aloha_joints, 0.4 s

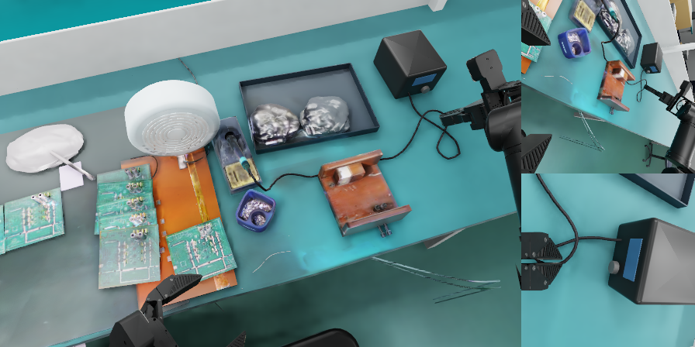R joints -24 -42 -8 -75 12 60 52, 539 -604 29, 50 -4 -86, 14 -98 13, 4. L joints 36 72 7 -158 49 32 -7, 249 43 155, 35 -77 -53, -91 -41 -1, 108. Camera 165 11 763, 43 -13 -89, -29 -96 0
[0.630, 1.249, 0.127, -2.753, 0.857, 0.566, -0.123, 1.00, -0.415, -0.731, -0.132, -1.311, 0.216, 1.045, 0.909, 0.03]

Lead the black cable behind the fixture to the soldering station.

[0.629, 1.249, 0.127, -2.753, 0.858, 0.566, -0.121, 1.00, -0.415, -0.731, -0.132, -1.310, 0.216, 1.045, 0.909, 0.24]
